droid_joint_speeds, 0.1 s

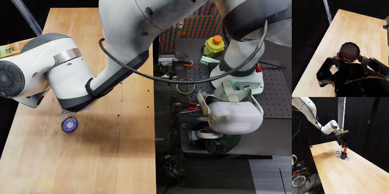R joints 55 37 -41 -101 -20 130 -79, 664 111 176, 23 -57 -79, -92 -38 1, 71. Camera 315 471 743, 4 -45 -89, -100 -7 -1

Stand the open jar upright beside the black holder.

[-0.01, 0.00, 0.01, 0.00, -0.01, 0.00, 0.00, 0.65]
